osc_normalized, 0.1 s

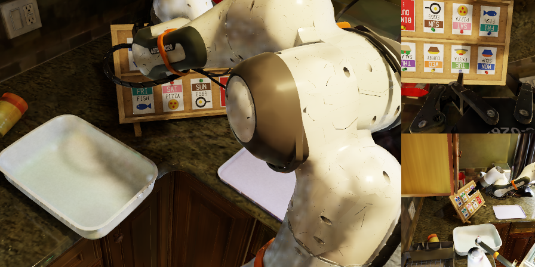R 668 222 290, 64 17 -75, -26 97 0, 75. Camera -255 192 837, 73 -8 -68, -4 -100 8

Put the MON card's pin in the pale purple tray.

[0.000, 0.000, 0.002, 0.000, 0.000, 0.000, -0.81]
